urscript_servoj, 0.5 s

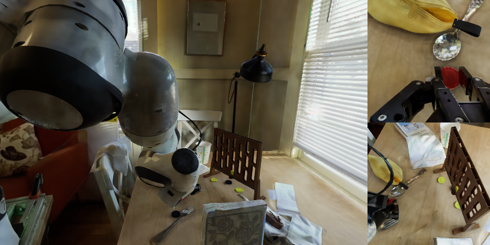R joints -52 64 50 -131 13 182 71, 541 150 27, 24 64 -72, 95 -29 6, 29. Camera 258 -513 488, 39 89 -23, 92 -39 2
servoj([-0.8997, 1.1140, 0.8781, -2.2889, 0.2277, 3.1810, 1.2320])
rq_move(171)

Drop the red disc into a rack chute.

servoj([-0.7856, 0.7992, 0.8276, -2.3335, 0.1190, 3.1137, 1.1470])
rq_move(255)
